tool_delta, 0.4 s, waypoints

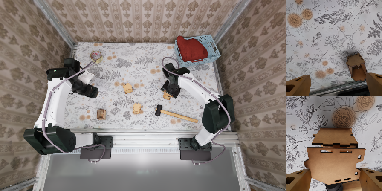R 173 769 284, -1 100 -2, 84 0 -55, 54. L -307 677 253, 3 100 7, 96 -1 -27, 66. Camera 850, 1 94 33, 100 -1 0

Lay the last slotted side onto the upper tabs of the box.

R500501503500500499489 L499500500500500501501
